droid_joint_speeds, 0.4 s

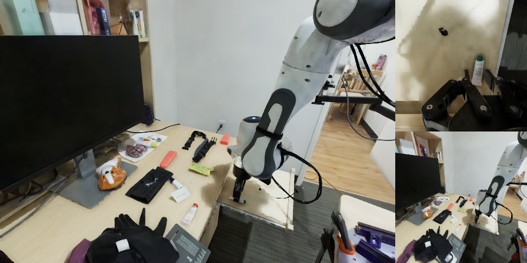R joints -31 48 2 -126 -18 175 -22, 449 -216 -50, 1 -1 -100, -21 98 -1, 36. Camera 267 386 550, 48 -74 -46, -82 -57 5

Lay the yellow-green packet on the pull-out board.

[-0.16, -0.39, 0.22, -0.05, 0.07, -0.35, -0.02, 0.13]
